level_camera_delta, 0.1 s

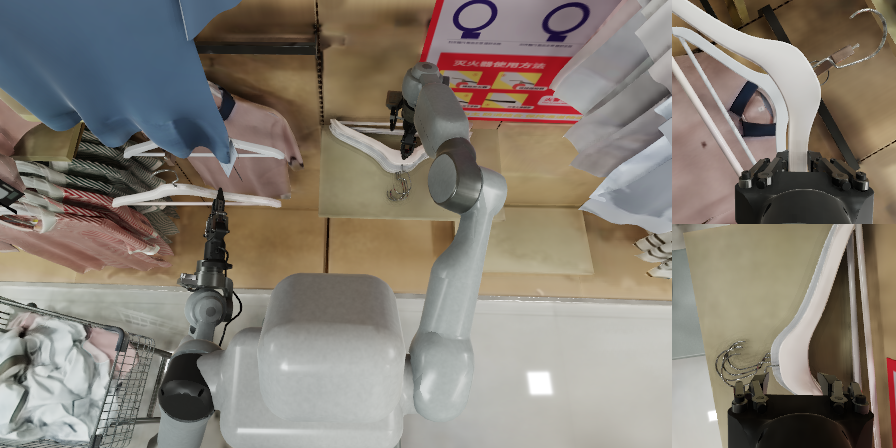R 194 1182 664, 0 100 0, 16 0 99, 64. L -300 1027 454, 1 -10 99, 48 -87 -10, 24. Camera 1312, -1 94 34, 100 1 0

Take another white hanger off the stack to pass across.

R493513503500500501501 L500500507497500501476
